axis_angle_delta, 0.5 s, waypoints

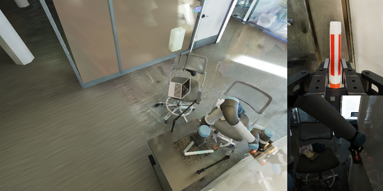R 381 -402 186, -5 -25 -97, -15 -96 25, 15. Camera -904 -302 1730, 29 56 -78, 88 -47 0

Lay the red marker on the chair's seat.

position: 11.4 10.1 -6.5; rotation: 0.26 -0.76 0.60 2.8; gripper: 0.0
